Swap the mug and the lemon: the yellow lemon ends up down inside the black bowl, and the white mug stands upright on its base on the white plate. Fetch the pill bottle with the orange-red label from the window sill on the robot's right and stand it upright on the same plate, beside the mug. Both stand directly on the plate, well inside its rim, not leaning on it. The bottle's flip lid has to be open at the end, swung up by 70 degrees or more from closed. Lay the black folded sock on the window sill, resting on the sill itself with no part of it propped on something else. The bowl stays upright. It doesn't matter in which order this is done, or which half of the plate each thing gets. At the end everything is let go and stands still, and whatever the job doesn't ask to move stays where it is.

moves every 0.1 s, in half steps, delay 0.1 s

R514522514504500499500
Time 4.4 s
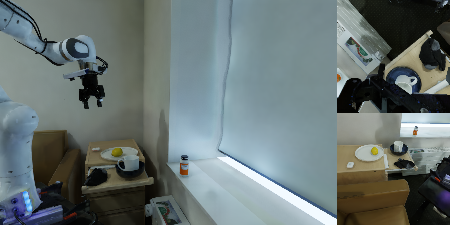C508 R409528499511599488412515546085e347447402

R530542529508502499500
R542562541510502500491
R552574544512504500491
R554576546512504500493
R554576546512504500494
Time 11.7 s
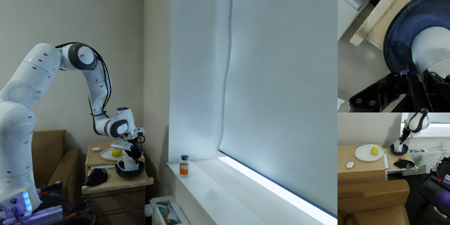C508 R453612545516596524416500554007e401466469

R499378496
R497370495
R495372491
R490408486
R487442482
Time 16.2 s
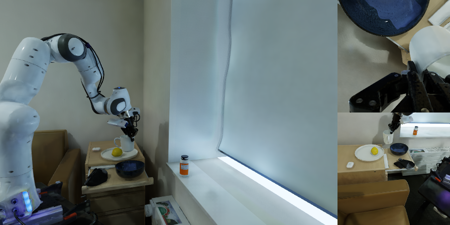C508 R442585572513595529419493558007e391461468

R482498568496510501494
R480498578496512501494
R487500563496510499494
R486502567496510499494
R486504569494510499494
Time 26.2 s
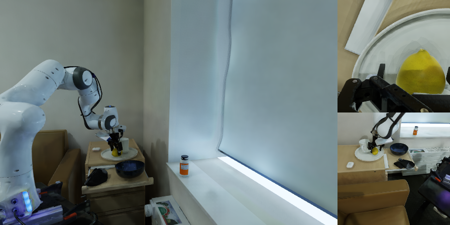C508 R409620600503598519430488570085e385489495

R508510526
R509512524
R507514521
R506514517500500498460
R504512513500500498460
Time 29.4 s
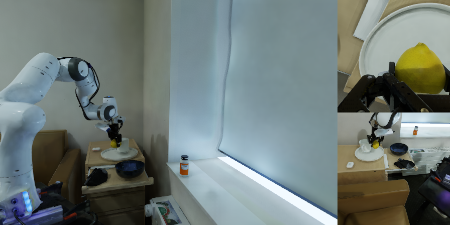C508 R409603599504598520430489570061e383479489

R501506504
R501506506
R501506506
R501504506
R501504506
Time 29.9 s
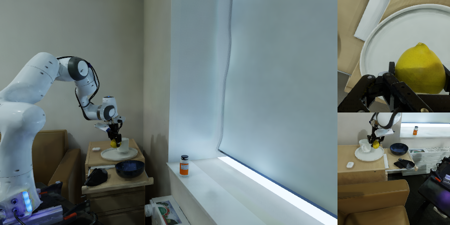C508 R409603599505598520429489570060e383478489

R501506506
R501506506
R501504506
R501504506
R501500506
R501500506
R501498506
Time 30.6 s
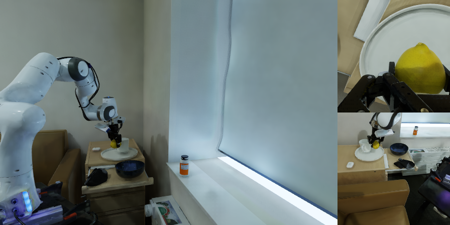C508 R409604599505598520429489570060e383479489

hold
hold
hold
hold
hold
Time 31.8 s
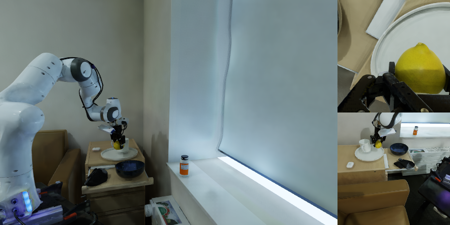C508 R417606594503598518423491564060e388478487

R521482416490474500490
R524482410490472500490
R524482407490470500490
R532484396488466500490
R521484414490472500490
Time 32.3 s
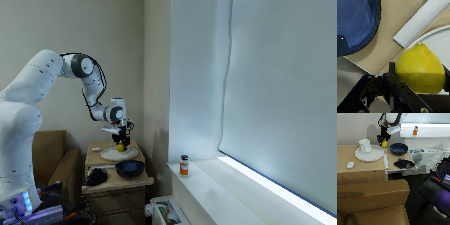C508 R425606581502599513414494551060e392475482

R524484410490472500490
R524484409490470499490
R529484399490466499490
R519484416492474501490
R521484412492472501490
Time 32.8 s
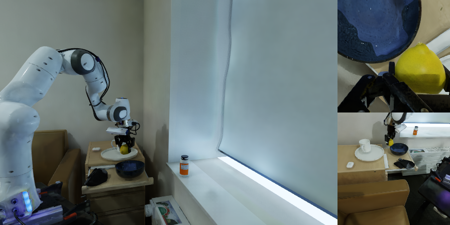C508 R433606569501600509408497538060e396471477

R524484409490470500490
R529484399488466500490
R520484418490474500490
R518502422492474501490
R515522423492474501490
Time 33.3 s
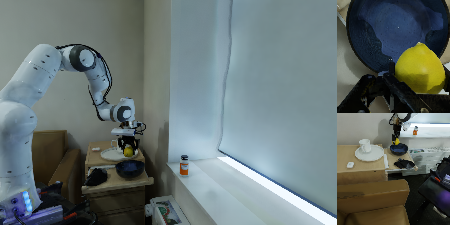C508 R441606557500600503403500525060e399469473

R511530427492474501490
R506552444496480501490
R501568464498486500490
R497568479500490500490
R494570487502492500490
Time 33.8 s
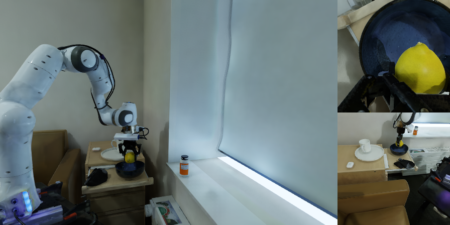C508 R443613549500600500401500517060e402470472

R499560492502494498490
R505550495502494498490
R507540495500494498490
R509532497501494496490
R510524500501494496490
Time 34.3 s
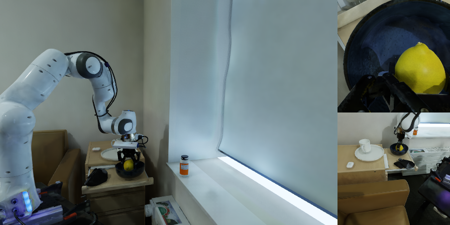C508 R441625548498600500401498516060e405476475

R508520499501494496490
R508518499
R506520499
R506520499
R506518499
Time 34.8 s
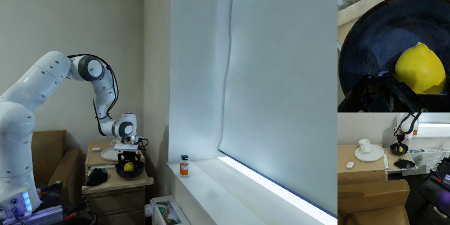C508 R441628548498600500401498515060e407478477

R506512499
R508508499
R508504499501496496516
R509504497501496496516
R507504497501496496516
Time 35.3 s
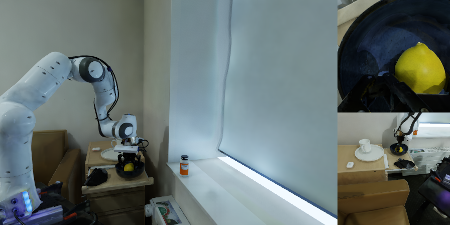C508 R442629548498600500401498515067e407480477

R507504497501496496510
R503504496
R499504496
R497502495
R497500495
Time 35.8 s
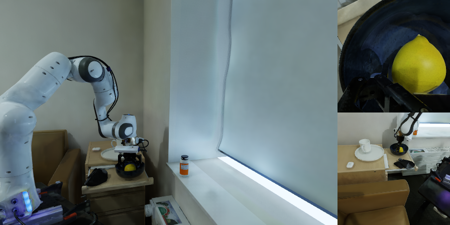C508 R443630548501600500401501513076e406480478

R497500495
R497498495
R497498495
R496498497
R496498497
R498498498
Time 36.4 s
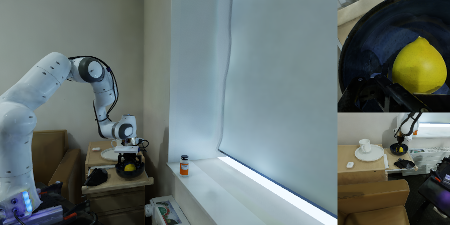C508 R443630548500600500401500513076e406480478

R498496500
R498496500
R500496500
R500496500
R500496500
R500496500
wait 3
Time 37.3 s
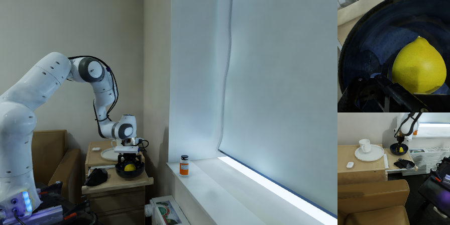C508 R443630548500600500401500513076e406479478

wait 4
R498470500
R498438500
R498402498
R495378495
R463382492498500502487
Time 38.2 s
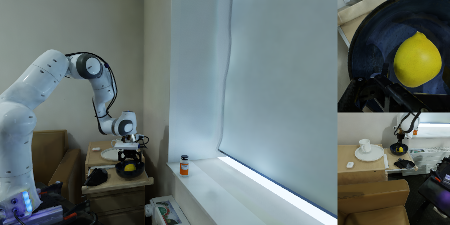C508 R443620549501600501401501514076e403474475

R431396490498500502487
R403434487498500502474
R391466488498502502483
R389486487496504501484
R420496492498504500492
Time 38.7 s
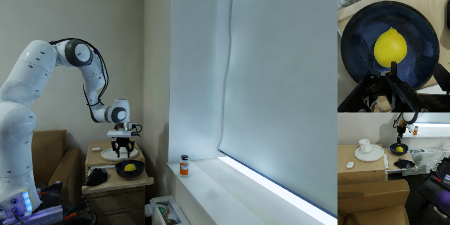C508 R429607548500600500401499511047e395463469

R426498497500506500494
R425496501500506498494
R413496503500506498500
R431494504502506498500
R426494505503506496500
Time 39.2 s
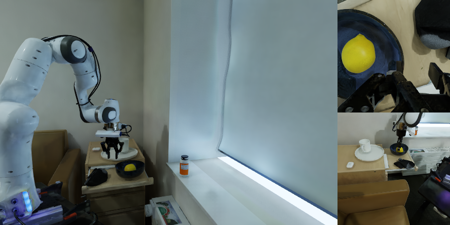C508 R414607547499600499401499511041e390460468

R425494503503506496500
R413496503501506496500
R431496504
R432504506
R440512507
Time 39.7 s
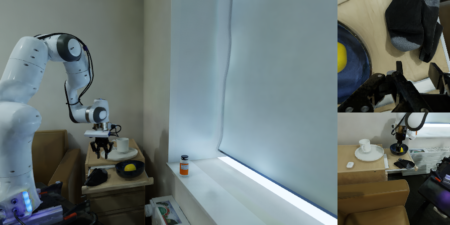C508 R399607547498600499401499512041e384458468

R445518506
R448520506
R464516509
R480522511
R492528511
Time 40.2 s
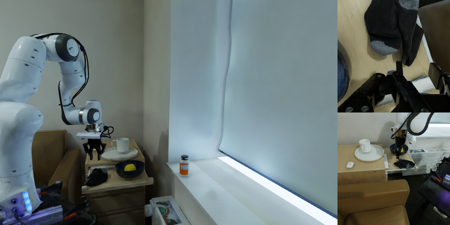C508 R390609546498600499401499513041e382458469

R498534512
R500536512
R502536514
R502534514
R504534517
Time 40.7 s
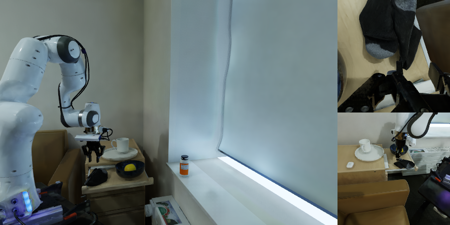C508 R389612545498600499401498513041e382460471

R504530517
R503524519
R503518519
R505514521
R505512521
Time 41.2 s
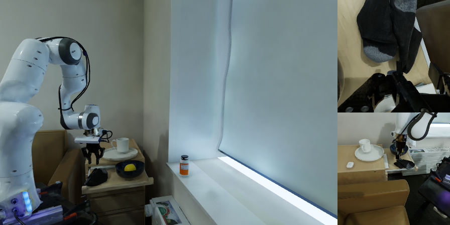C508 R389615545498600499401498513041e382461473

R507512521
R505512519
R504510515
R503508509
R501504504
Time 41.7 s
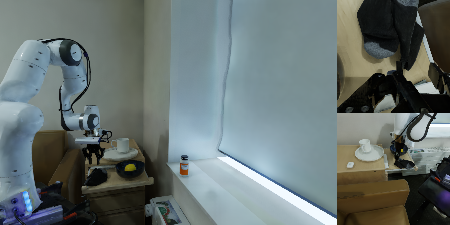C508 R389616547500600500401500514041e382462474

hold
hold
R500496498
R499496496
R499496496
R499496496
R499496496
R499496496
R499496496
R499496496
R499496496
R499496496
R499496496
R499498496
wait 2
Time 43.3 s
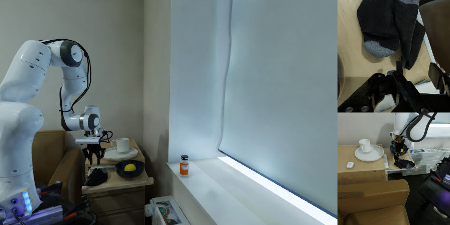C508 R390616547500600500401500514041e383463475

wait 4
R500526502
R502552502502498500500
R502576502
R504596503
R503588505
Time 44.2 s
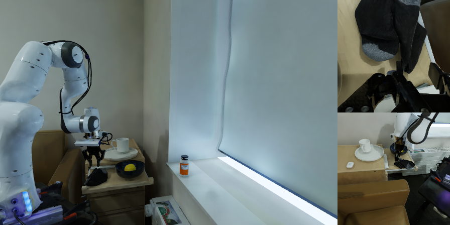C508 R389620546500600501401500513041e383465477

R504574511
R506550517
R507530519
R508520517
R508514517
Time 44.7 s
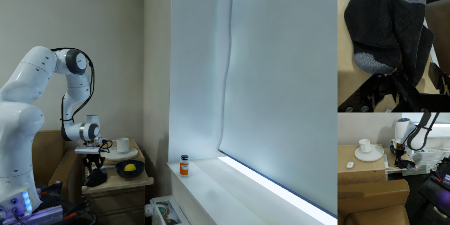C508 R389629546500600501401500512041e384471482

R508514515500500500460
R506514513498500500460
R506516511498500500463
R505514505498500500472
R504510501498500500475
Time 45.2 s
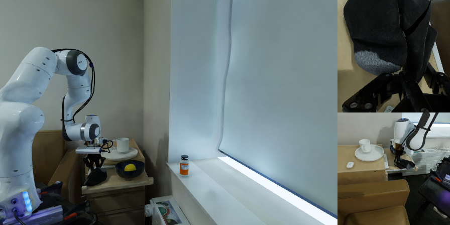C508 R389630547500600501401500512025e384471483

R502508498498500500475
R502506498498500500475
R502506498
R502506498
R502506498
R502506498
R503474496
R501444494
R501406492
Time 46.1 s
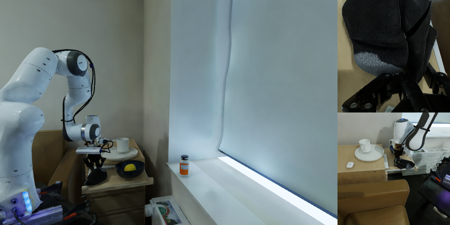C508 R390630548500600501401500513025e384470482

R498370488
R495346481
R490336470
R488336460
R486340456
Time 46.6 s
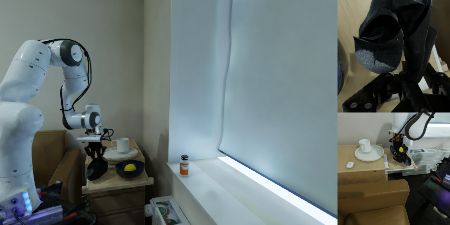C508 R391609551502600501401502514025e381460471

R487358454
R486374456
R486416457
R488450462499496504490
R487478464497496506490
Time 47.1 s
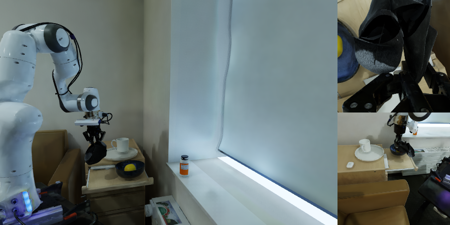C508 R391589549503600501401502514025e376451458

R487490468497496506490
R488492472497496506490
R488490474499496506490
R491490478
R494488483
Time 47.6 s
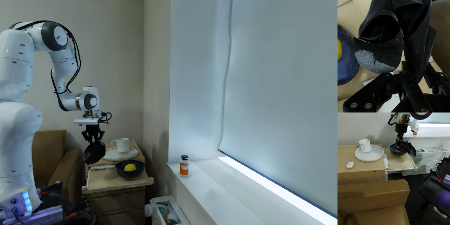C508 R390589546500600500401500513025e376450456

R498490490
R499494496
hold
hold
R501504504
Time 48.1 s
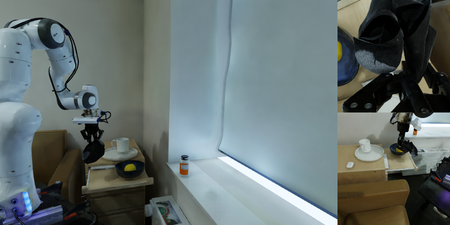C508 R389587544500600501401500513025e375448453

R501504504
R501504504
R501504504
R499504504
R499504504
R499504504
R499504504
R501504504
R501502506
R501500506
R501498506
